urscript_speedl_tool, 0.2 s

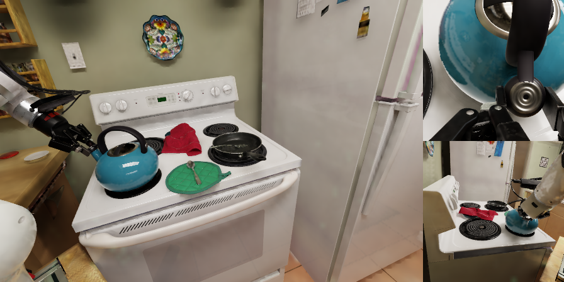R -432 265 574, 70 72 -4, -6 0 -100, 38. Camera 394, -4 43 90, 100 9 0

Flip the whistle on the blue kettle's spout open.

speedl(in_tool([0.007, 0.000, -0.013, 0.00, -0.71, 0.00]), a=5)
rq_move(255)
